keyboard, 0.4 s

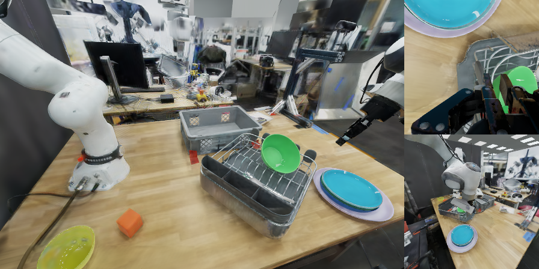R 507 331 475, -46 89 -4, -64 -36 -68, 16. Camera 536, 1 55 84, 100 -2 0

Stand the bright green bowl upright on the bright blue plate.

> a52 r16 w21 i6 q9 l4 z5
